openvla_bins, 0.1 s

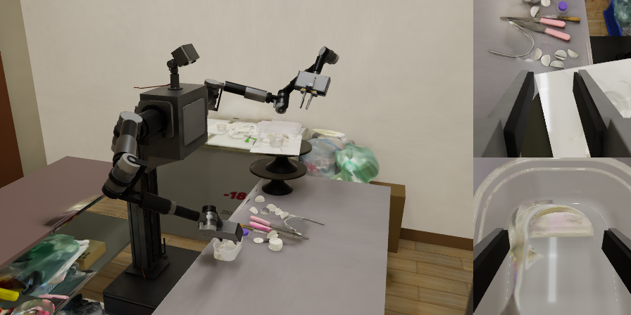R -34 336 1699, 21 52 83, 95 11 -31, 55. L 319 -243 1986, -35 92 -18, -90 -27 34, 22. Camera 941, 0 -94 -34

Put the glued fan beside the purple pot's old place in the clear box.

127 118 123 128 127 128 171 128 128 128 128 128 128 70
